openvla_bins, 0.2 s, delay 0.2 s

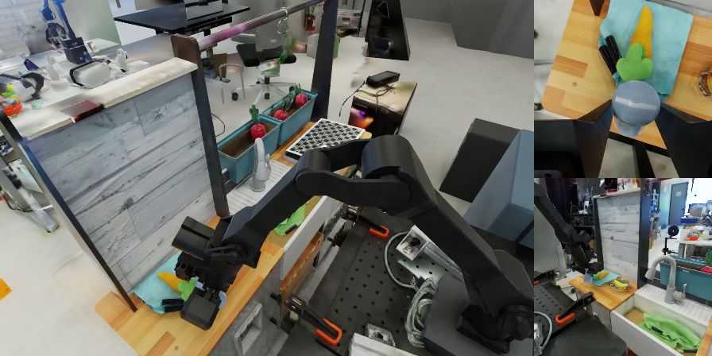R -129 250 635, -38 65 66, 30 -59 75, 42. Camera 676, 0 -76 -65

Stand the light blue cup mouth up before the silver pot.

151 119 150 117 159 109 118
